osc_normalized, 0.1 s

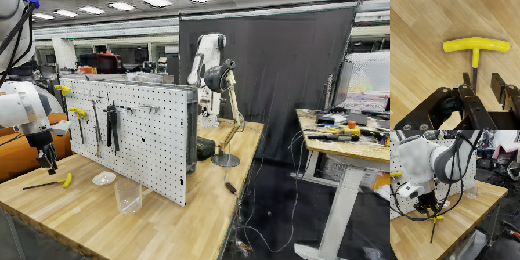R 462 365 69, 10 -9 -99, -61 -79 1, 32. Camera 141 -476 473, 83 47 -31, 50 -87 2

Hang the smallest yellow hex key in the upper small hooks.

[-0.002, 0.000, -0.007, 0.005, 0.005, -0.007, 0.27]
